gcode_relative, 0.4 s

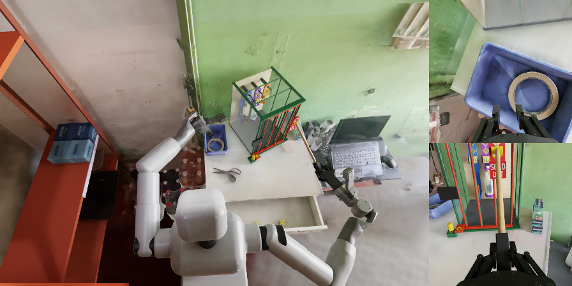R 340 -552 204, 90 42 -13, 43 -90 1, 18. L 631 -28 113, 37 -30 -88, -86 -46 -21, 25. Camera -133 -25 1241, 52 -1 -85, -5 -100 -1

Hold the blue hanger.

T1 G91 G1 X19.4 Y-6.2 Z-0.4 A-0.1 B0.1 C0.0 S0.0
T2 G91 G1 X0.0 Y0.0 Z0.0 A0.0 B0.0 C0.0 S26.1
